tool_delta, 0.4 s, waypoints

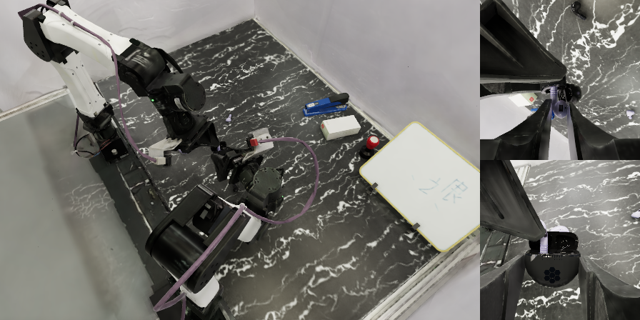R -37 667 449, -53 -3 85, 81 27 52, 50. L -70 644 460, 40 88 -25, -76 48 44, 13. Camera 831, 0 84 54, 100 0 0

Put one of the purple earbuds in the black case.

R500500500500500500457 L499495500501499500487
